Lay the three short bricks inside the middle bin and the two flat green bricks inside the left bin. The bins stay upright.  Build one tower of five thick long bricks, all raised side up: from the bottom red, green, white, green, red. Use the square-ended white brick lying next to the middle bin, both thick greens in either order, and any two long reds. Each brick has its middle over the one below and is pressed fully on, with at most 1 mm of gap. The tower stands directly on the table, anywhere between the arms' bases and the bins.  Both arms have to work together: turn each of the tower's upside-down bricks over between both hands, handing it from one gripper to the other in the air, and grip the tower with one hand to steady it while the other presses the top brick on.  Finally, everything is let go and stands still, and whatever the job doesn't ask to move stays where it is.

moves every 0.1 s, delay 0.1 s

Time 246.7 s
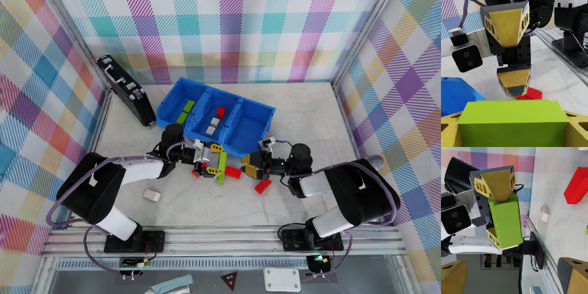C560 R511672334400504508505599509073 L500671336598516487484517403063

R499483505509504505500 L511481500500499488490
R500487505508503504500 L511481500500499488490
R500489504507503503500 L508482501501498490490
R500490503506502503500 L506483503502498492490
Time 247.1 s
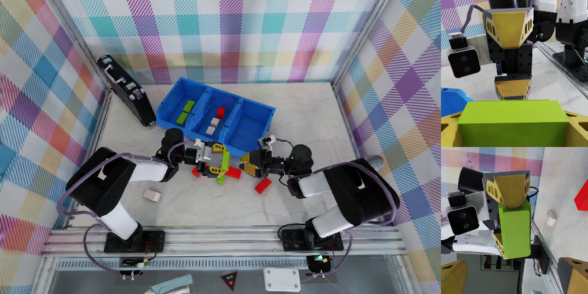C560 R511670334400502510503599511073 L502670335599509486485515402063

R500490503506502503500 L503484504503498494490
R500491502506502502500 L503488504503498496490
R500493501505501502500 L502491504502498497490
R500496501504501501500 L502493504502498497490
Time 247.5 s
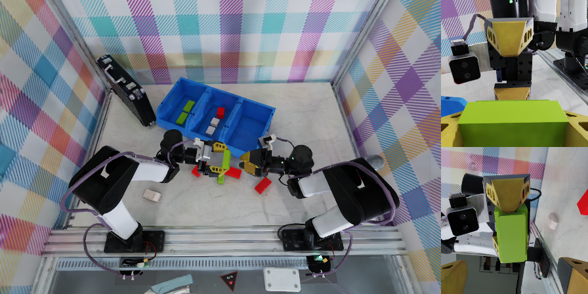C560 R511668335401500511502599514073 L503667335599505486486516402063

R501497500 L502494503502498498490
L502496503
L501497502
L501498502
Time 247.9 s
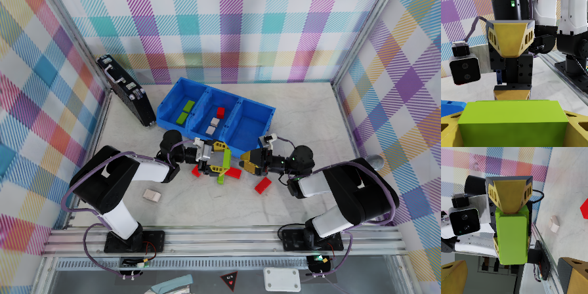C560 R511667335401499512501599517073 L503666336599504487487517402063

L500498502
hold
hold
hold
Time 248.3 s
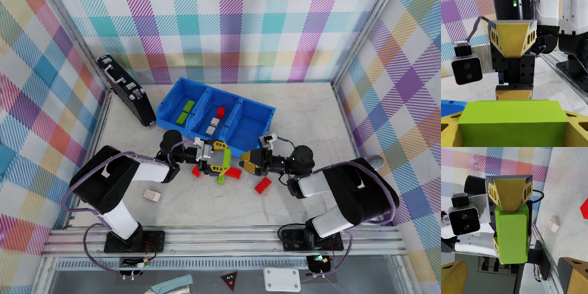C560 R511667335401499512501599517073 L503666336599504488487517402063

hold
hold
hold
R491496506501502501500
R482490513503504503500
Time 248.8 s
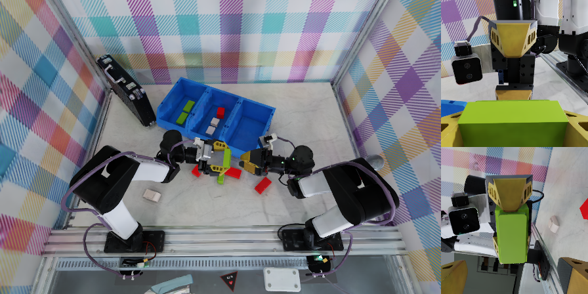C560 R510667335401499512501598518073 L503666336599504488487517402063

R474490513503503504500
R471490514503503504500
R475496509501502503500
R478499504499501502500
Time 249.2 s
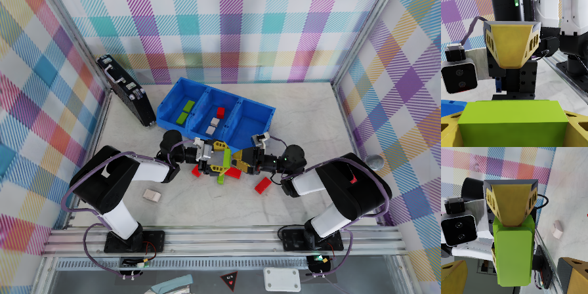C560 R502667336401497512500598519073 L503666336599504488487517402063

R485500503499500501495
R491497503500499501495
R495495505501499502491
R496496505501500502494
